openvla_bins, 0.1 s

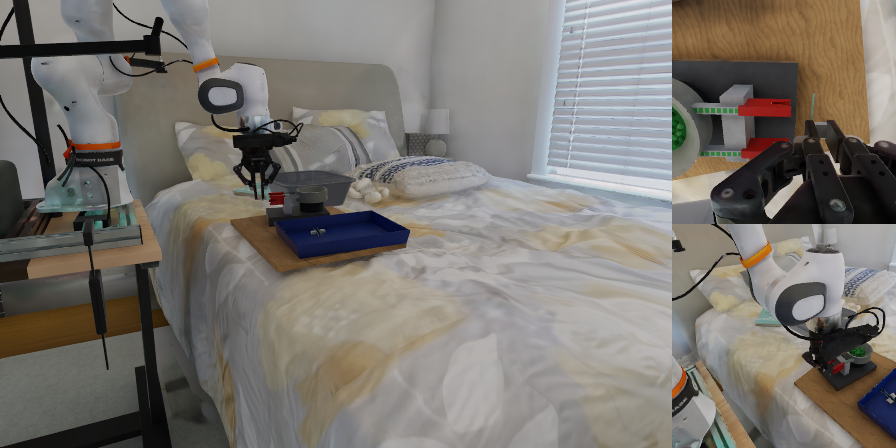R -216 -83 1236, 3 96 28, -97 9 -21, 15. Camera 344, 0 -97 -25

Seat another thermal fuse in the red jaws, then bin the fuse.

129 129 128 128 128 128 0
